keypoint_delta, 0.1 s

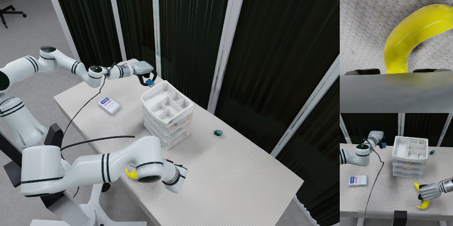R -106 917 479, 27 94 22, -94 21 28, 48, tips -19 89 123, -34 129 143, -33 83 87, -45 85 69, -60 79 59. L -102 782 868, 29 95 -6, 76 -20 63, 30, tips -11 94 118, 6 120 146, 14 81 85, 30 85 76, 47 83 69. Camera 967, 0 76 64, 100 0 0

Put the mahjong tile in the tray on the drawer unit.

R485503493524487490518496518t500500500i500500500 L507439484489502484531493528i500500500
